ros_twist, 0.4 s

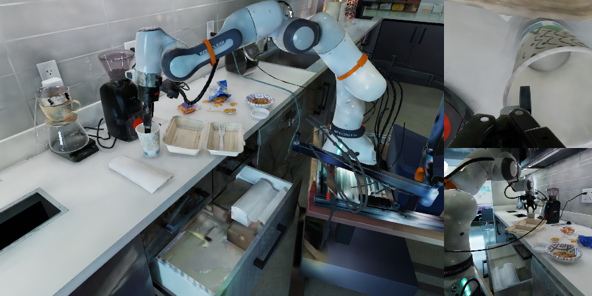R 713 362 117, 13 8 -99, -45 89 1, 50. Camera 173 1139 630, 26 -79 -56, -95 -31 0

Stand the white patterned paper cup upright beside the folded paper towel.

twist: {linear: {x: 0.000, y: 0.000, z: -0.013}, angular: {x: 0.00, y: 0.00, z: 0.00}}
gripper: {position: 0.050}
